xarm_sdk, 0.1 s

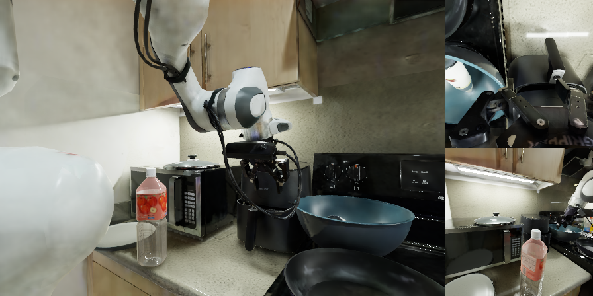R 582 -80 193, 39 -2 -92, 9 100 2, 68. Camera -39 -291 316, 86 51 0, 51 -86 -1
arm.set_servo_cartesian([581.9, -80.4, 193.4, 178.7, 23.2, 174.3])
arm.set_gripper_position(657)

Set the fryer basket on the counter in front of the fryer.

arm.set_servo_cartesian([597.4, -48.8, 170.2, 179.6, 20.8, 173.6])
arm.set_gripper_position(624)
